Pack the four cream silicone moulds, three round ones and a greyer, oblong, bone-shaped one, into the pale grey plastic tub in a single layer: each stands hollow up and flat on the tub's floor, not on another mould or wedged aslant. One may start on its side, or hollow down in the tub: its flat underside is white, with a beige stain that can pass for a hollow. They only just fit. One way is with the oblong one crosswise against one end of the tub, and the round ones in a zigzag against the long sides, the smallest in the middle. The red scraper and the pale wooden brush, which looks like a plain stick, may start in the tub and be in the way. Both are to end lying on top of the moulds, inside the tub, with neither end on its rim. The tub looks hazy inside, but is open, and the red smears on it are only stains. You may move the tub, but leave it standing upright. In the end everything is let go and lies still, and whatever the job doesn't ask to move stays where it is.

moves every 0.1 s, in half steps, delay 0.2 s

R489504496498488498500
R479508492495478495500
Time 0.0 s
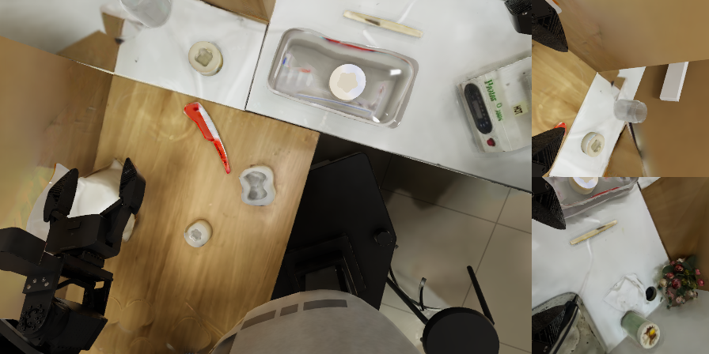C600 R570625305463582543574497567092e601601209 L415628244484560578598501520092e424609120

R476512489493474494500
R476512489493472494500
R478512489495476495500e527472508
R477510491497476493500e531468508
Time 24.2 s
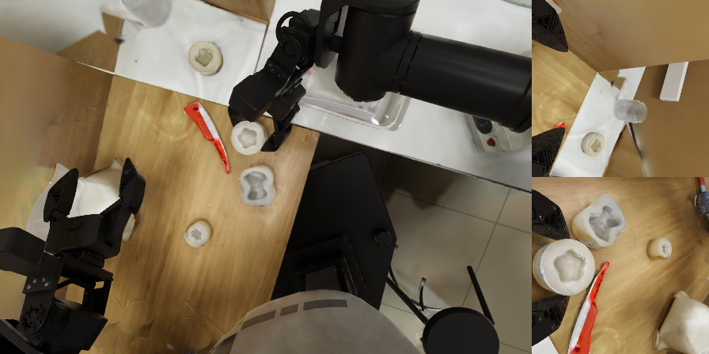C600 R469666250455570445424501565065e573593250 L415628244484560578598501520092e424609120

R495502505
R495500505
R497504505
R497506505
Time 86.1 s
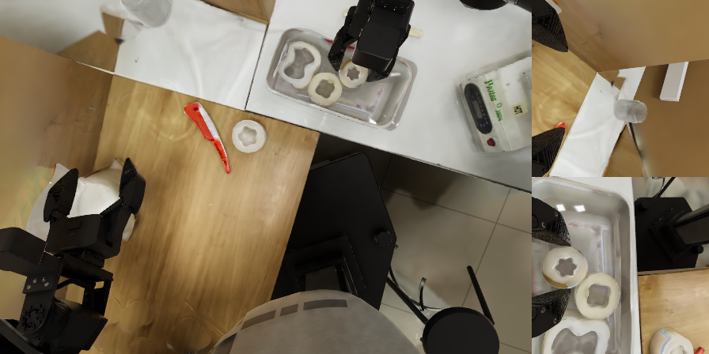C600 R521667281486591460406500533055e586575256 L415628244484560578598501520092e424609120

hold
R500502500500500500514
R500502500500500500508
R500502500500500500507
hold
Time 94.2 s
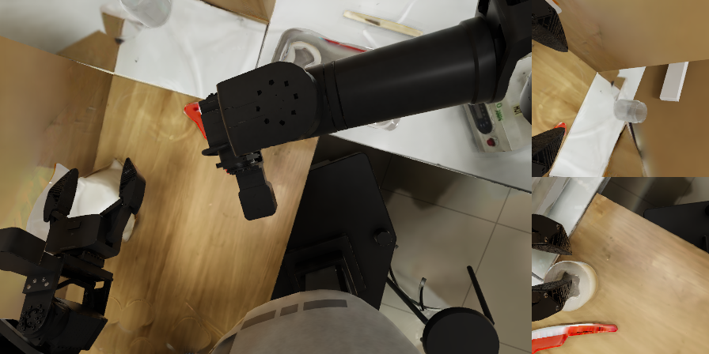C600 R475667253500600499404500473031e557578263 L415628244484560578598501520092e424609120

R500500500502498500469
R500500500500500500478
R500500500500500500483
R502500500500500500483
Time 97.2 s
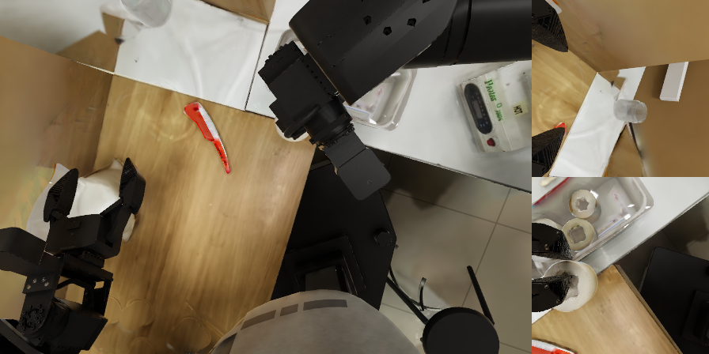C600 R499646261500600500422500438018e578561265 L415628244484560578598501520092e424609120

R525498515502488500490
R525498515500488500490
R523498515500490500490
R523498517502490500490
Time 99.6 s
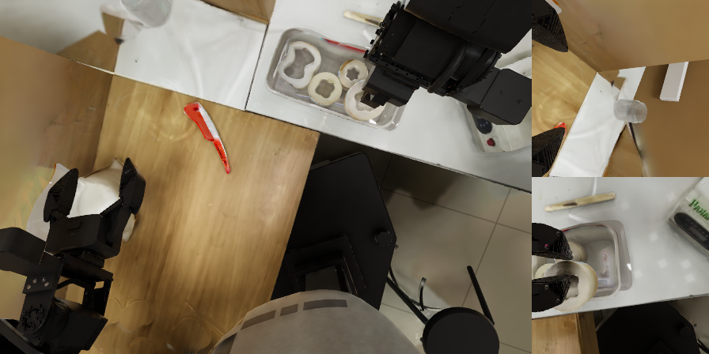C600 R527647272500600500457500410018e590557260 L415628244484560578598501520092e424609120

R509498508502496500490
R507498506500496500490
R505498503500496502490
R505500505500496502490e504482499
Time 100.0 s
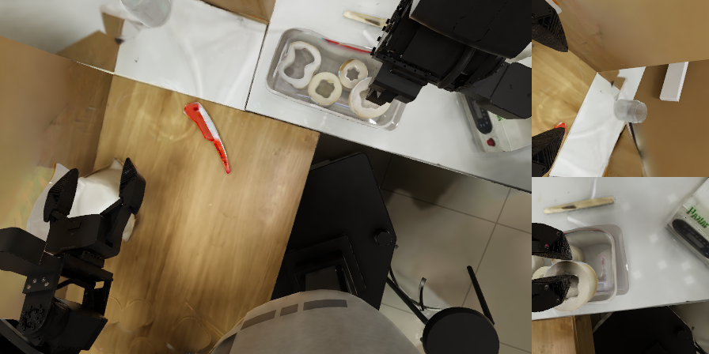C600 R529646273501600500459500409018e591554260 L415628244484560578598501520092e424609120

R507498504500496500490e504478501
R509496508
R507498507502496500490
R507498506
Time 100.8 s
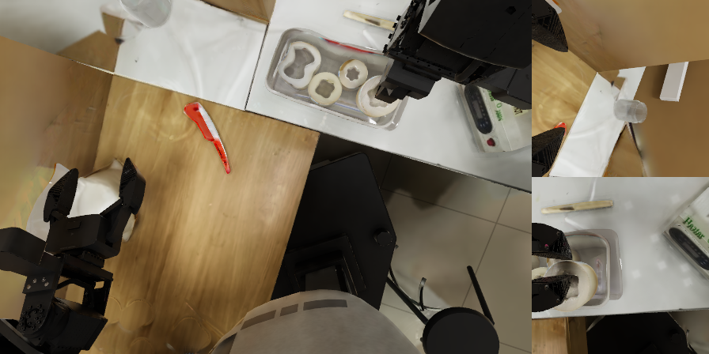C600 R532647274500600499464499407018e593551260 L415628244484560578598501520092e424609120

R496498501
hold
hold
hold
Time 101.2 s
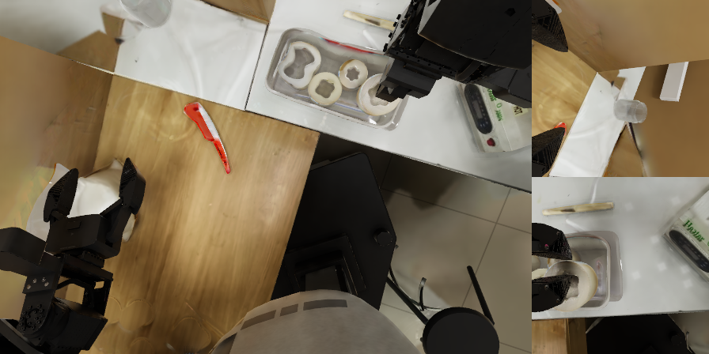C600 R532646275500600500464500407018e593550260 L415628244484560578598501520092e424609120

hold
R500512498
R502524498
R505528495
R503528495
R501528496e498498502
R503528496e498496502
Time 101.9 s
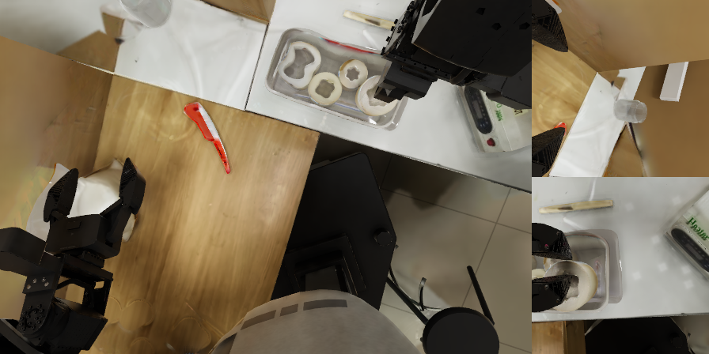C600 R532650275500600500464500407018e593551260 L415628244484560578598501520092e424609120

R506518499
R502516498
R500518498
R502520498
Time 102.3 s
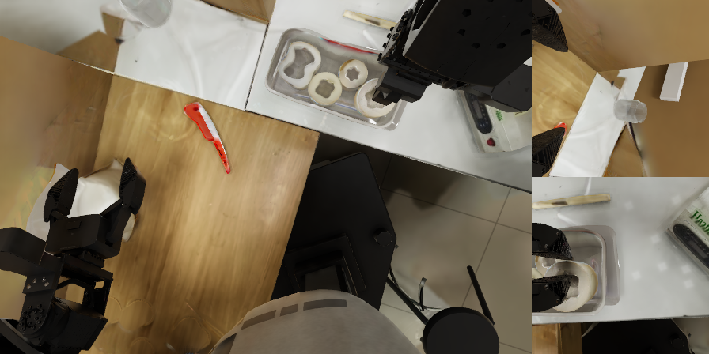C600 R532655274500600500464500407018e592552260 L415628244484560578598501520092e424609120

R504518501
R502518498
R502516498e497492504
R502516498e497490504
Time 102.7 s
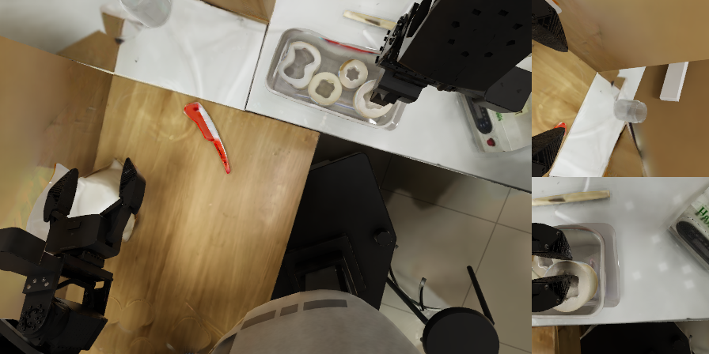C600 R532658274500600500464500407018e591553260 L415628244484560578598501520092e424609120

R505510503
R504510503
R502510502
R502510500
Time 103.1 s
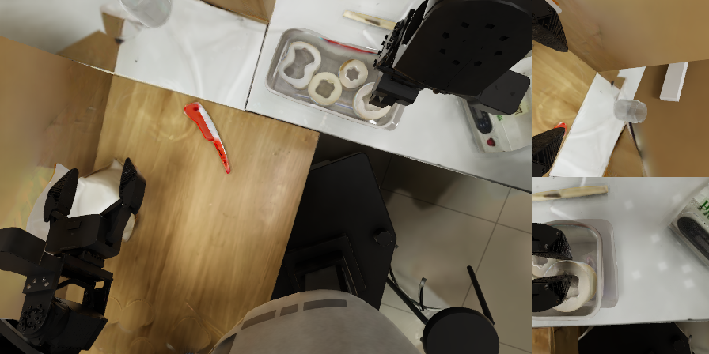C600 R532661274500600500464500407018e591552261 L415628244484560578598501520092e424609120

R502510500
R502510500
R502510498
R502512500
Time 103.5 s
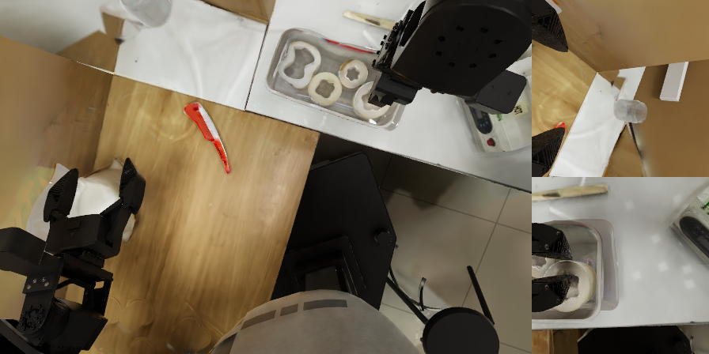C600 R532662274500600500464500407018e590553261 L415628244484560578598501520092e424609120

R502512500
R504512499
R504512499
R502510500
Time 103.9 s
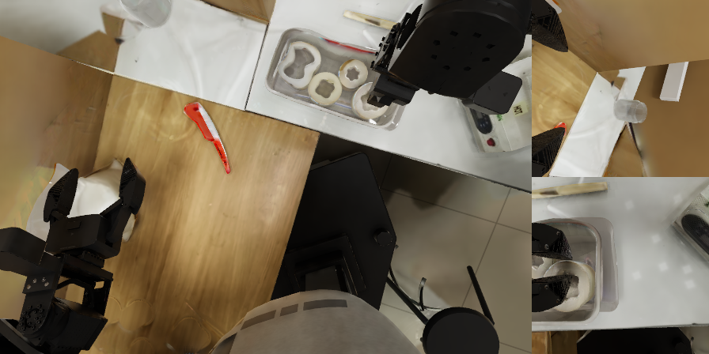C600 R532664274500600500464500407018e590554261 L415628244484560578598501520092e424609120

R502506500
R502504500
R502502500
hold
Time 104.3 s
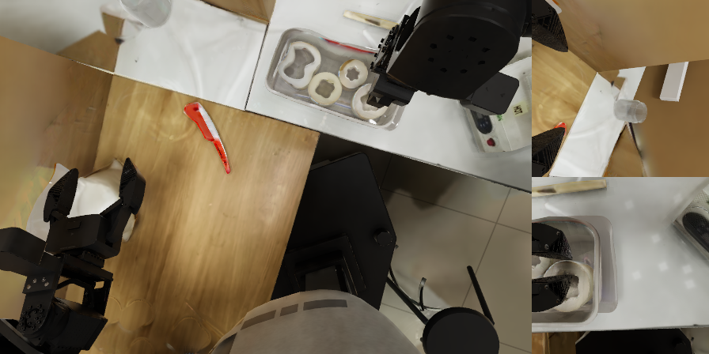C600 R532665274500600500464500407018e590554261 L415628244484560578598501520092e424609120

hold
hold
R502502500500500500514
R502502500500500500511
R500500500500502500509
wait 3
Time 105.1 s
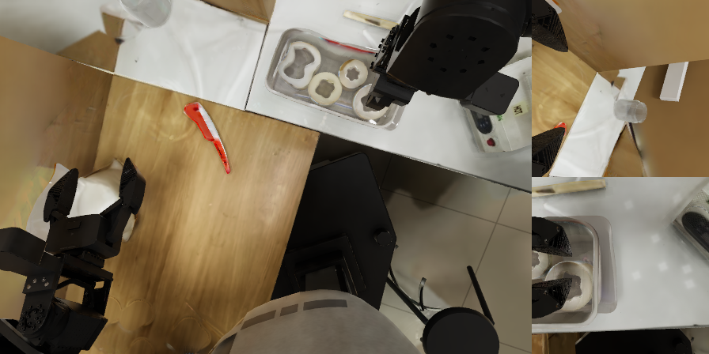C600 R532665274500600500464500407028e590554261 L415628244484560578598501520092e424609120

hold
R500468500
R502434500
R464426497502506502516
R429438488504514503516
R437468487502510500512
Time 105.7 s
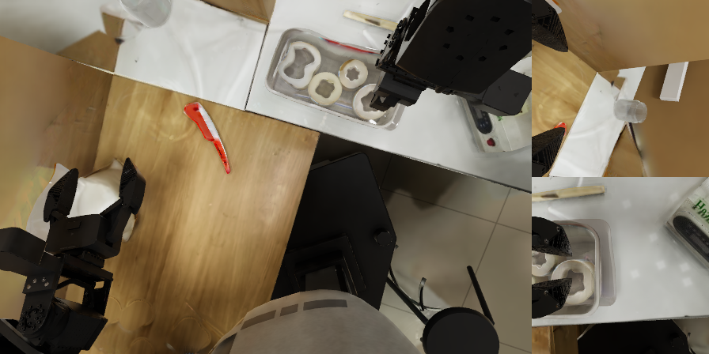C600 R531656273501600499461499408031e590551261 L415628244484560578598501520092e424609120

R465490493500506500500
R475500493500506500500
R473498492500506500500
R473498492500504498500
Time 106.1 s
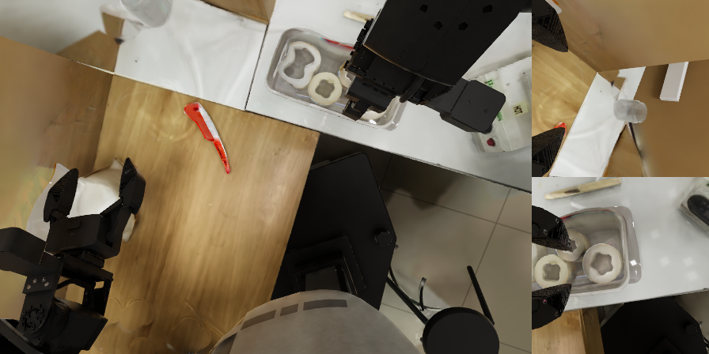C600 R521652271500600500455500410043e585549264 L415628244484560578598501520092e424609120

R473500494500504498500
R471500492500506500500
R477498493
R477500491500504500500
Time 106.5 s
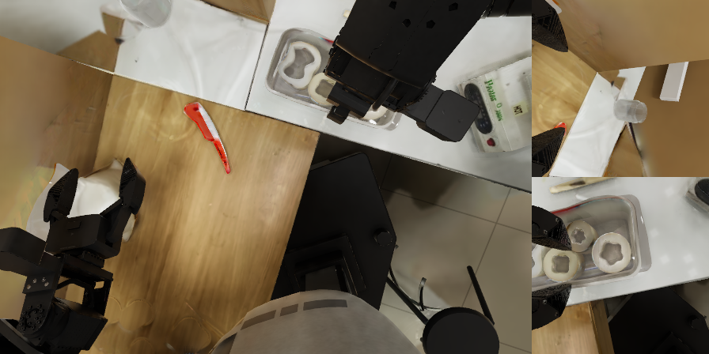C600 R515652269500600500452500412043e580550266 L415628244484560578598501520092e424609120

R473500492500506500500
R473500491500506500500
R473500491500506500500
R474500489500504500500
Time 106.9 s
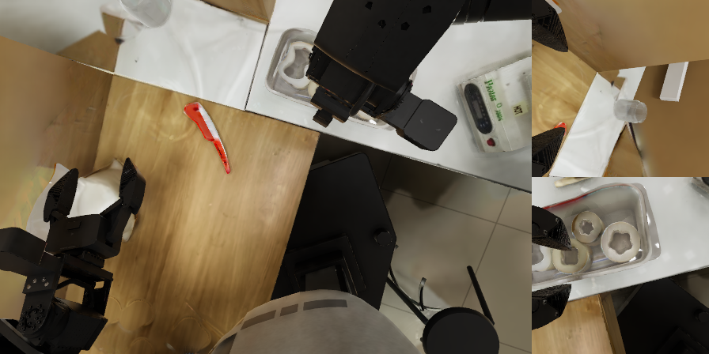C600 R510652267500600500448500415043e577550267 L415628244484560578598501520092e424609120

R473500491500504500500
R473502491500506498500
R477502491
R478502489498504500500e485514503
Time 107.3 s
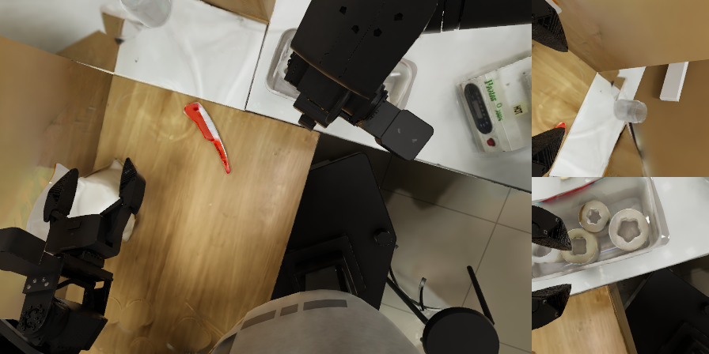C600 R504652266500600500444500417043e573551268 L415628244484560578598501520092e424609120

R475502491500506500500e485516501
R469500490500506500500
R470500488498506500500
R471500492500506500500
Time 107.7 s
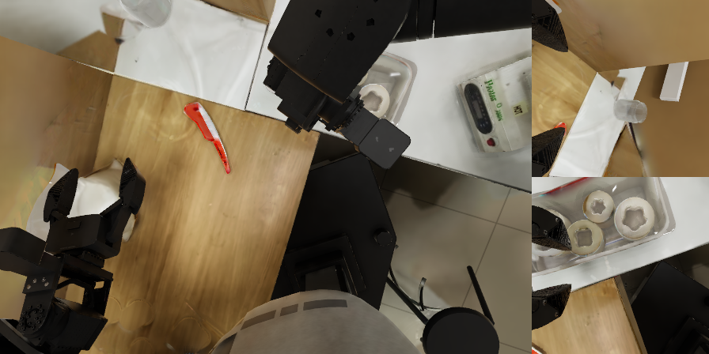C600 R499652264500600500441500419043e569553269 L415628244484560578598501520092e424609120

R473500491500506500500
R472500488500506500500
R475500491
R475502491500504500500
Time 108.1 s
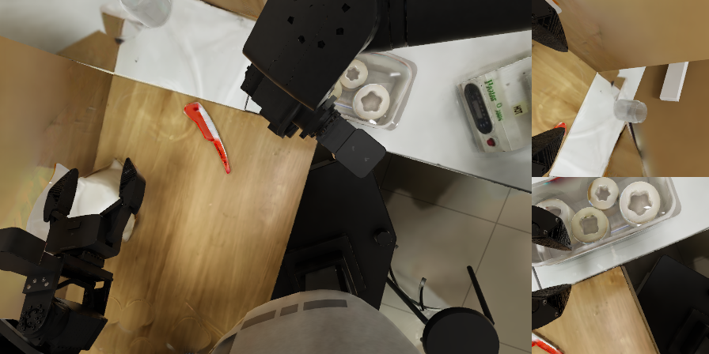C600 R494652262500600500437500422043e565554270 L415628244484560578598501520092e424609120

R473504492500506500500
R471504490500506500500
R471504490500506500500
R472504488
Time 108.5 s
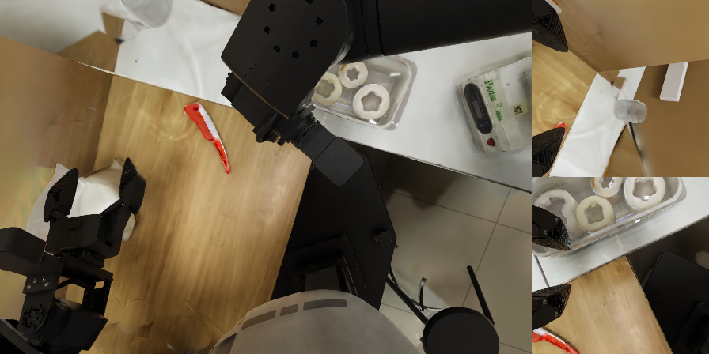C600 R488653261500600500434501425043e561555270 L415628244484560578598501520092e424609120

R471504490500504500500
R471504490500506502500e482518498
R477504491498506500500e486518497
R476506489498506500500
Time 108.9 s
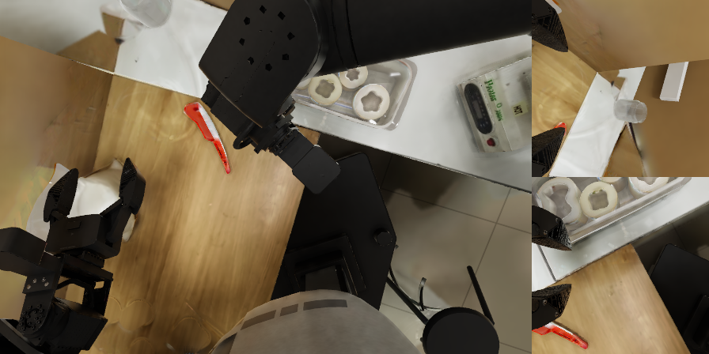C600 R483654259500600501431501427043e556556270 L415628244484560578598501520092e424609120

R471506490
R474508489500504500500
R473508491500506500500
R473506491500506500500
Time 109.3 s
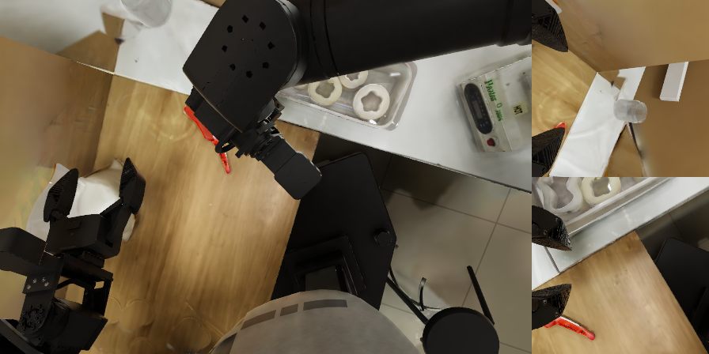C600 R478655257500600500428500430043e552559270 L415628244484560578598501520092e424609120

R471506490500506500500
R472508488500506500500
R478506489
R477506491498504500500
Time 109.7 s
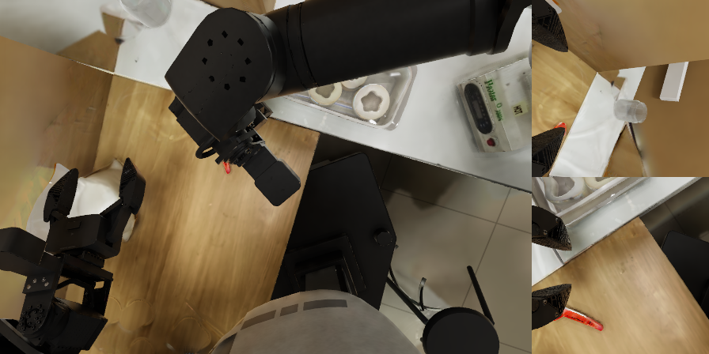C600 R472657256500600501425500434043e548561269 L415628244484560578598501520092e424609120

R473508492498506500500
R471508490500506500500
R474508489500506500500
R474508489e482524490
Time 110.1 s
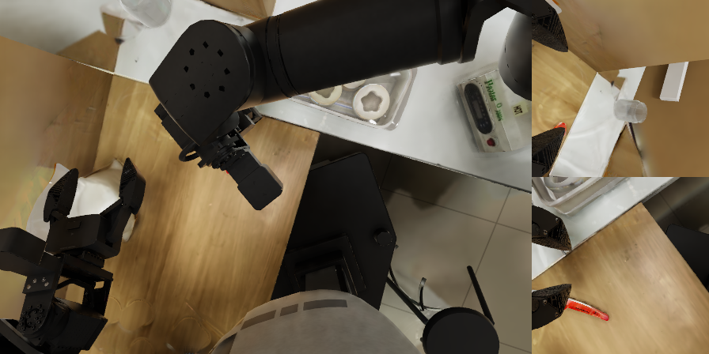C600 R467658254500600500423500437043e543563268 L415628244484560578598501520092e424609120

R473508491500506500500e480524490
R472508488500506500500
R475506491500504500500
R477506491498504500500
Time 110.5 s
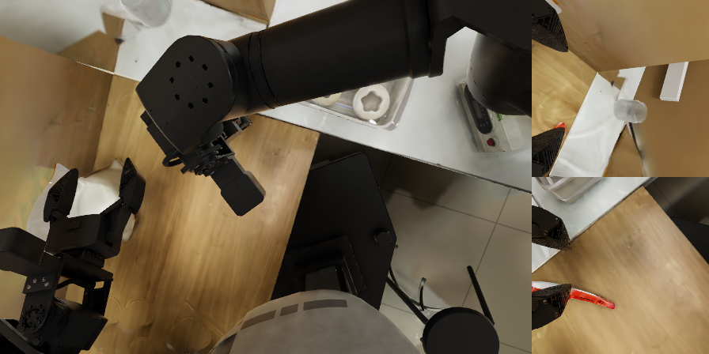C600 R462660253500600500420500440043e539567266 L415628244484560578598501520092e424609120

R481506492498504500500
R481504492500504500500
R483504492e490518490
R483504492500502500500e492520490
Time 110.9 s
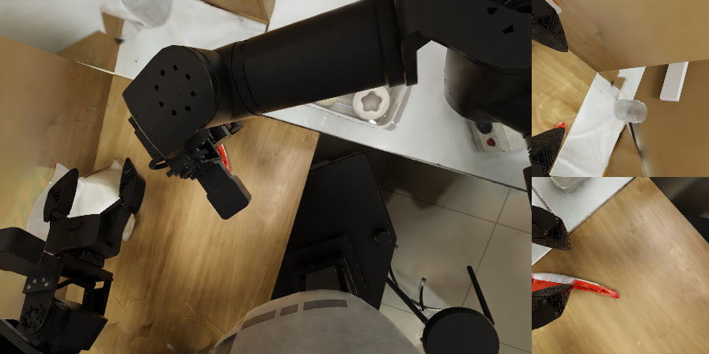C600 R457662251500600500418500442043e535568265 L415628244484560578598501520092e424609120

R485504493498504502500
R487502493
R489502496
R487502495500502500500
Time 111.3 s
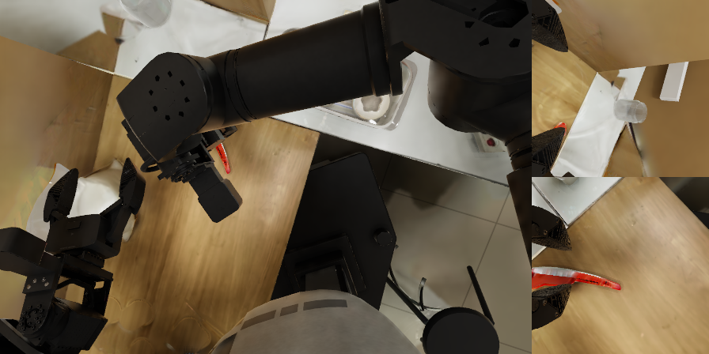C600 R455663250500600500417500444043e533571263 L415628244484560578598501520092e424609120

R489502496
R491502494
R493502496500502500500
R491502496e495516493
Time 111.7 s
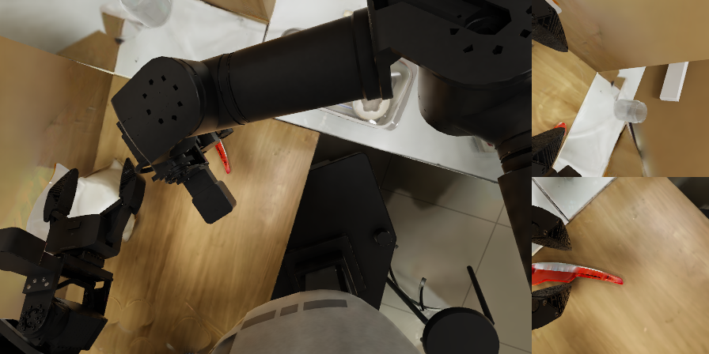C600 R452663249500600500416500445043e531572263 L415628244484560578598501520092e424609120

R491502496e496516491
R489502494500502500500
R491500496
R491502496
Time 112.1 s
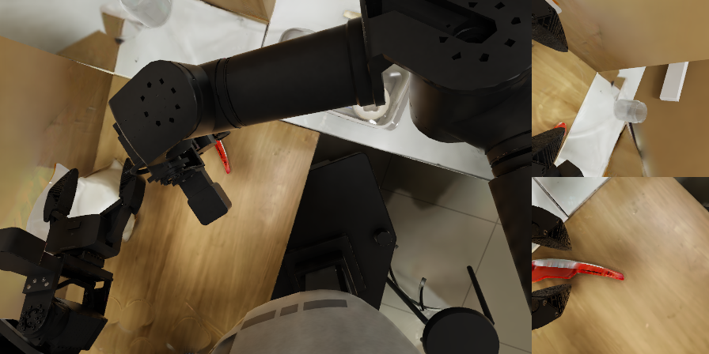C600 R451664249500600500416500446043e530574261 L415628244484560578598501520092e424609120

R491502496500502500500
R493502496
R495500497
hold
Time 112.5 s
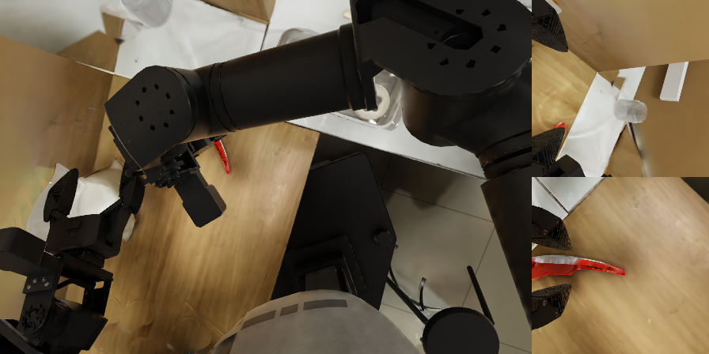C600 R449664248500600500415500448043e529574261 L415628244484560578598501520092e424609120

hold
hold
R498508500
R496514501
R498518502498496500500
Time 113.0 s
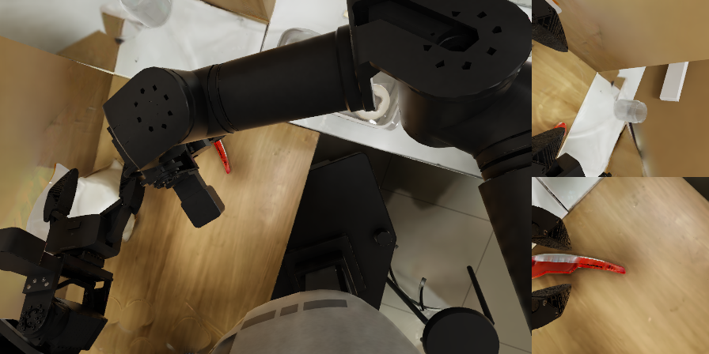C600 R449664248500600500415500448043e528575260 L415628244484560578598501520092e424609120

R498516502
R500516502
R500514498
R502514498e502518492
